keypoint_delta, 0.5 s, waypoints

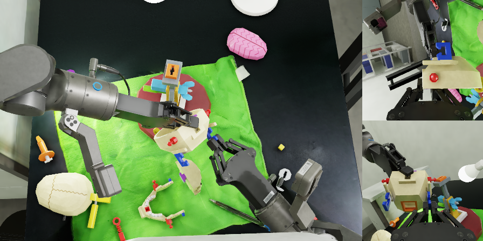R 58 708 189, -66 -17 74, 66 34 67, 5. L 14 652 204, 85 53 -5, -52 85 9, 13. Camera 891, 0 95 31, 100 0 0

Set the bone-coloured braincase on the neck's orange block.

R511503487490495490509505510 L500500500507489499493511501
